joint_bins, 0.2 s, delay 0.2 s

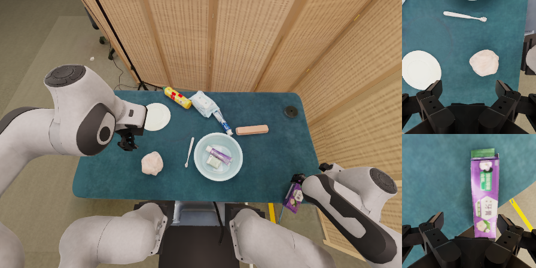R joints -20 -26 -40 -171 -30 143 -37, 178 -480 112, -5 4 -100, -63 -77 0, 85. L joints 1 -41 0 -153 0 113 45, 333 253 313, 1 1 -100, -100 0 -1, 85. Camera 142 -12 846, 37 3 -93, 5 -100 -1

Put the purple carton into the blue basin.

132 136 123 129 130 135 123 255 128 128 128 128 128 128 128 255
